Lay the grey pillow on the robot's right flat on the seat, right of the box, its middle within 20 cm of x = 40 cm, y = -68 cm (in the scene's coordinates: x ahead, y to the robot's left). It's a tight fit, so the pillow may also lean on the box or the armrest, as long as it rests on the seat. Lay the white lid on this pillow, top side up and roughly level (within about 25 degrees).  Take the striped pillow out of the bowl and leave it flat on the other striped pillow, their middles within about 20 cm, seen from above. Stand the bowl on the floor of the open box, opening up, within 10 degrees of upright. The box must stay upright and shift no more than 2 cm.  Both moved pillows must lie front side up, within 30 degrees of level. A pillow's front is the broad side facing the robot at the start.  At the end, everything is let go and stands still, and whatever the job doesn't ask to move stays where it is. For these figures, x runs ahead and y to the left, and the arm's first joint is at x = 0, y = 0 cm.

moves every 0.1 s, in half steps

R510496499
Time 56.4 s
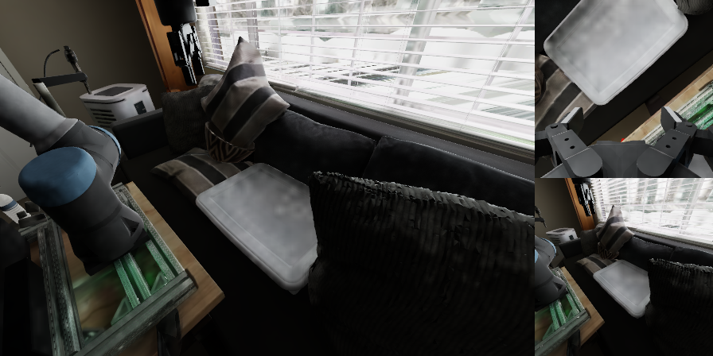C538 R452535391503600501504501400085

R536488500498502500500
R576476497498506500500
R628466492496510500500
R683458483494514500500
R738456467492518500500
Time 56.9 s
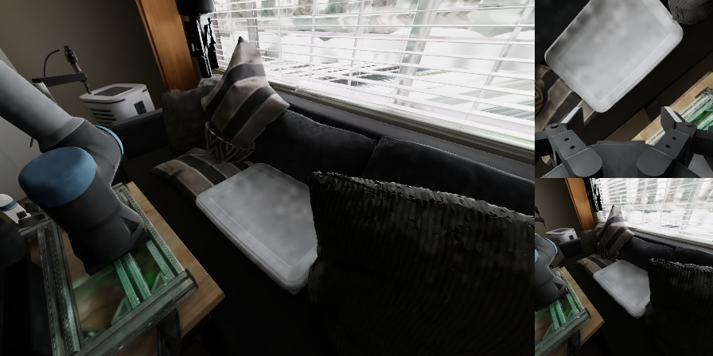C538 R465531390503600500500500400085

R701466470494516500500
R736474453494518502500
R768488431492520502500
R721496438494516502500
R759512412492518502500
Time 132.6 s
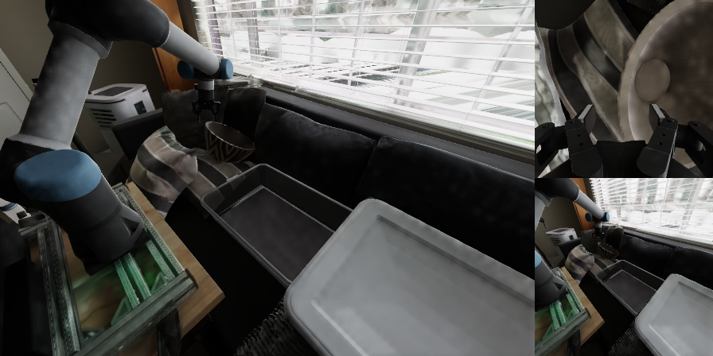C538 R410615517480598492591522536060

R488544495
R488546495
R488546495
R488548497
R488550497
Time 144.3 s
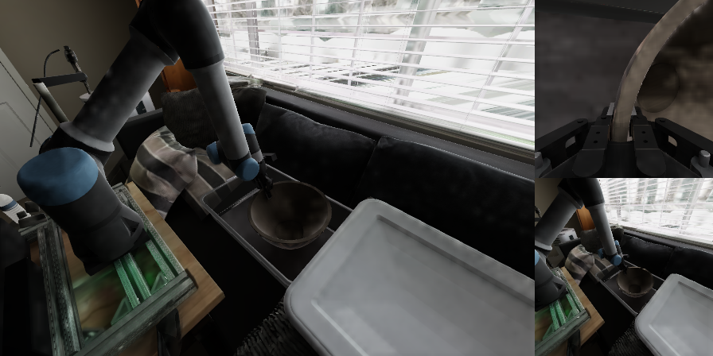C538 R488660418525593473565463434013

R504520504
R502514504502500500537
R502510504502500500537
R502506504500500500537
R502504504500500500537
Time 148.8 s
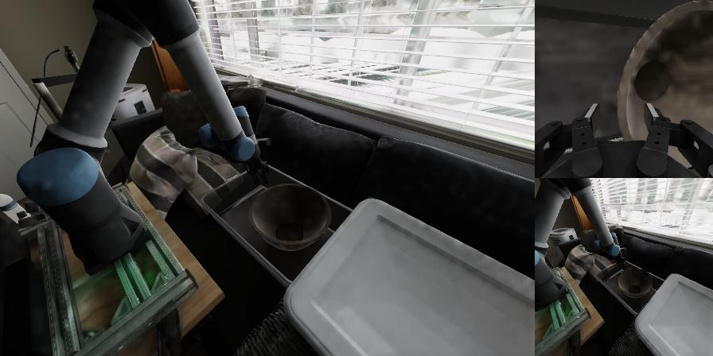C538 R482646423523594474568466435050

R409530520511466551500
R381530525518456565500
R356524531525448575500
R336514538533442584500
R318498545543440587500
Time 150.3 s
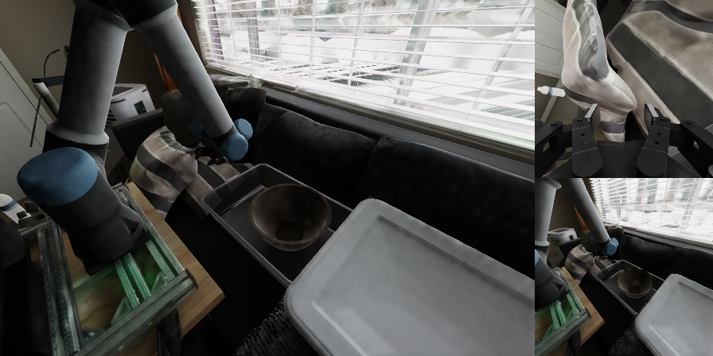C538 R418629446428561533569570519050

R469418548554506523500
R480438535539506516500
R489460523525506510500
R495476514514504505500
R498488508508502503500
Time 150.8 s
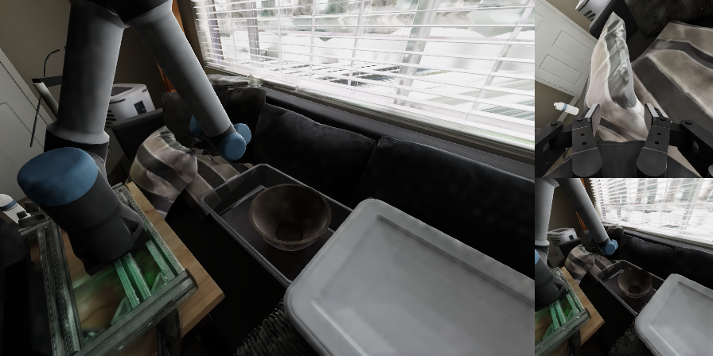C538 R414619452424545547562571534050

R500494504
R502498502
hold
hold
hold
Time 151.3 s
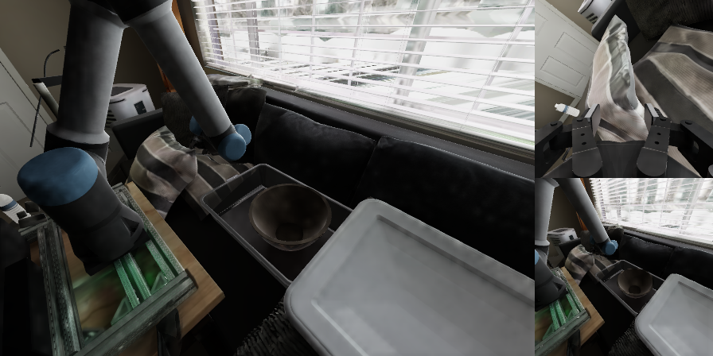C538 R414618453424543548562571535050

hold
hold
hold
hold
hold
R491504509498500500535
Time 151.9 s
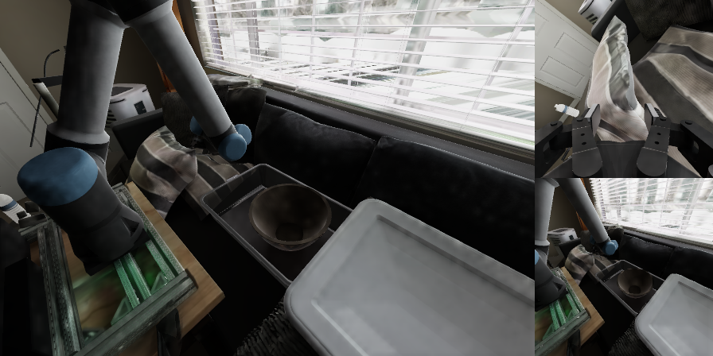C538 R414618453424543548562570535050

R485508517498500500535
R478512525500500498535
R472514530500500498535
R470516534500500500524
R468516534500500500509
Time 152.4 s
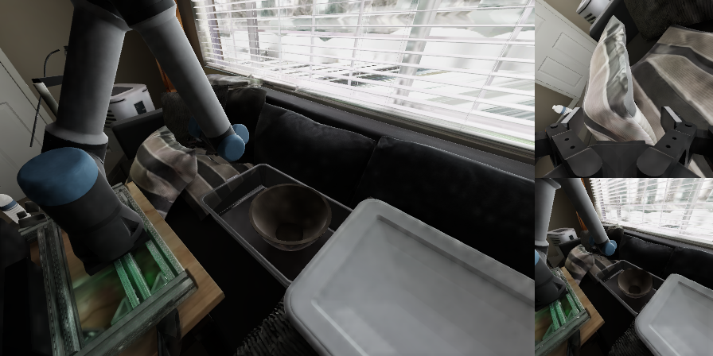C538 R412620456424544548562570534085

R472514528
R470514526
R467516524
R465518522
R461520522
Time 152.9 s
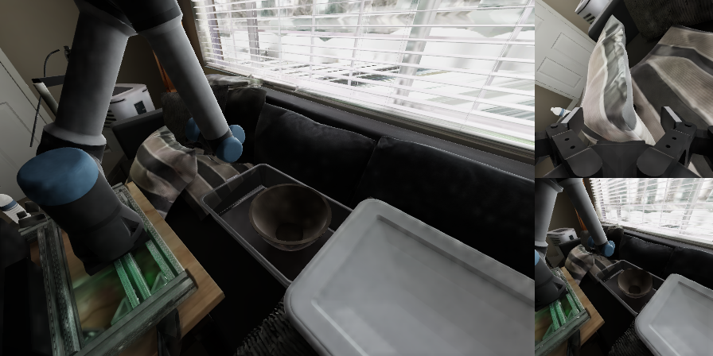C538 R408623460424544548562570534085

R459520523
R457522523
R463518516
R473512512
R480508505
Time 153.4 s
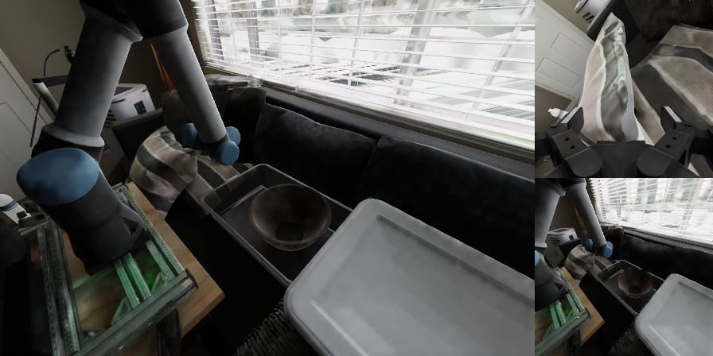C538 R403625463424544548562570534085

R488504503500498500460
R492502500500498500460
R494500498500498500460
R496500498
R496500500500500500460
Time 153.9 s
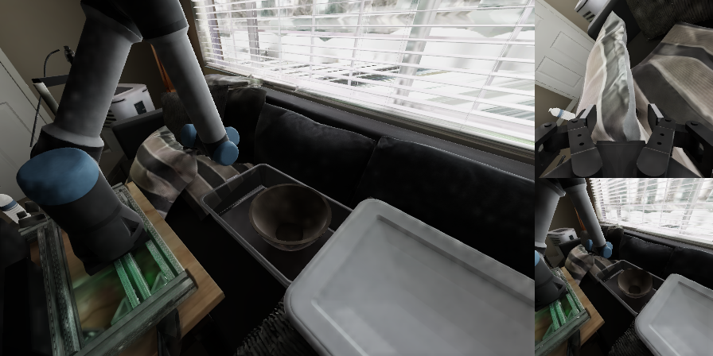C538 R402626464424544548562570535051

R498500500500500500460
R500500500500500500460
R500500500500500500460
R500500500500500500464
R500500500500500500475
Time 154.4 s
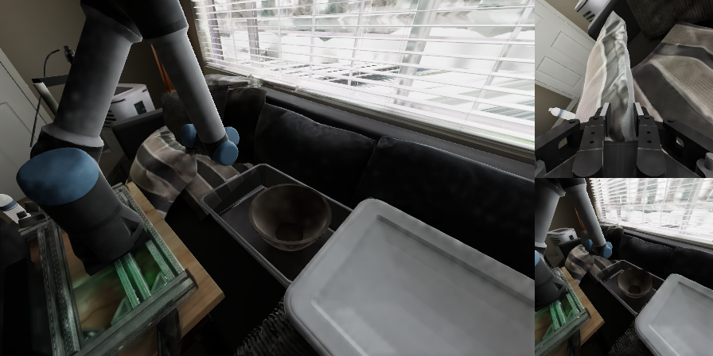C538 R401626464424544548562570535025

R500500500500500500475
R500500500500500500475
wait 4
R504490504
R508478507500498504490
R513468511
R517458515500498506490
R519454517
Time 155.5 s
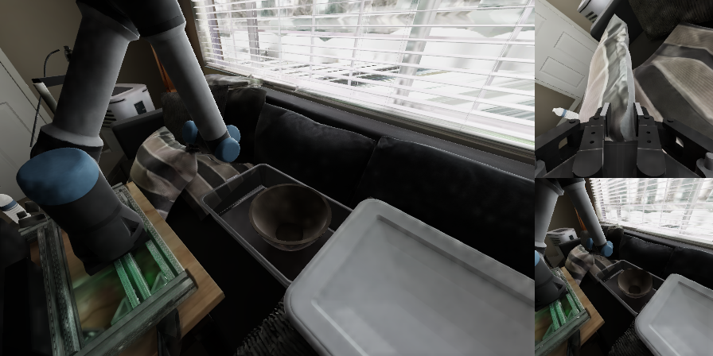C538 R402623464422543546560572535025

R521450519500498506490
R521450521
R519458517
R519458517502498504490
R519456519
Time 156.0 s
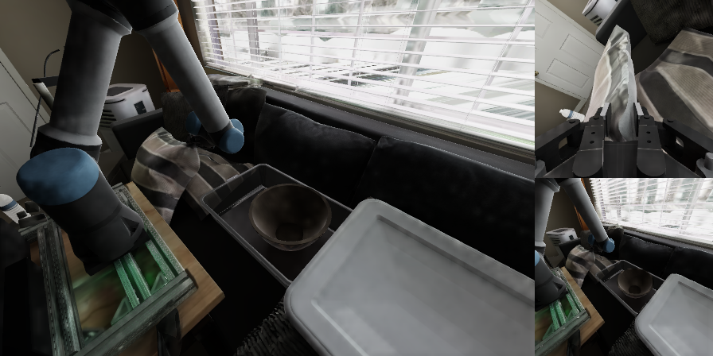C538 R404618466421541545558573535025

R521452519502498506490
R521450521502498506490
R523448521502498506490
R523448521502498506490
R523448521500498506490
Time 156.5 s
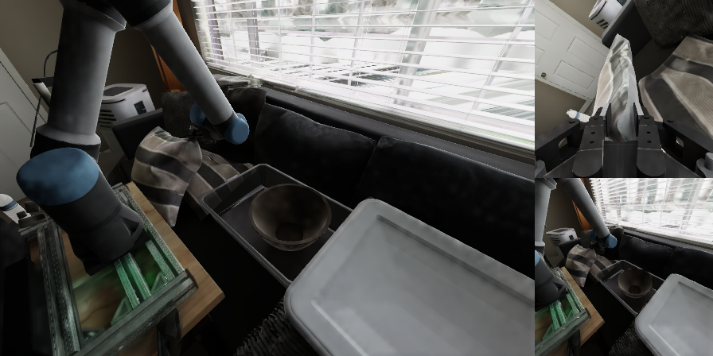C538 R406612469419538544555575536025

R519456517
R515466513
R511476509
R508484507
R506488506
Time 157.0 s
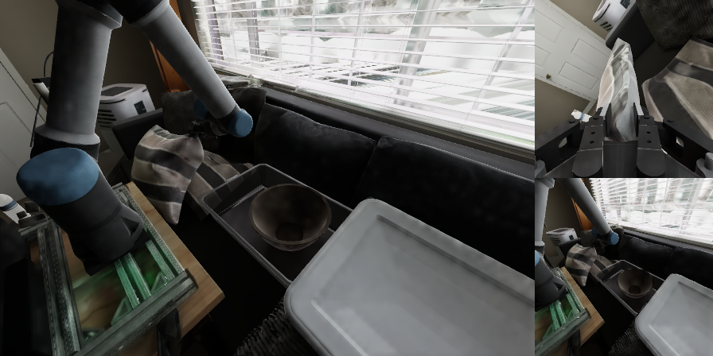C538 R408608470418537543553576536025

R506492504
R504494504
R504498502
hold
hold
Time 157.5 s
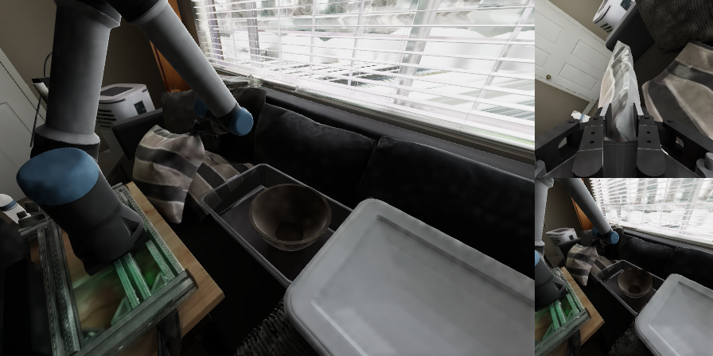C538 R409607471418537544553576537025

hold
R508504502498502502490
R535514508493508512490
R571526516484518529490
R614542521473530546490
R654558525466542562490
R684572521460550573490
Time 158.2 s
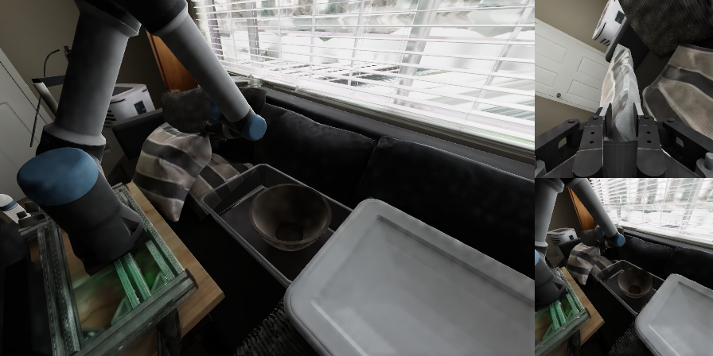C538 R421610473418528550544586524025

R699582516457554579490
R697586508459552577490
R676582499464546570490
R636568496471536556490
R590548492480524537490
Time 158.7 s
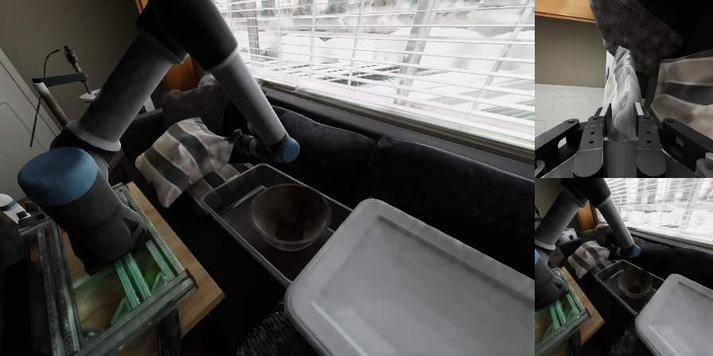C538 R447620475425511565515599501025

R550532495487514523490
R524520495493508512490
R508514496497504508490
R500510496498502506490
R496508498
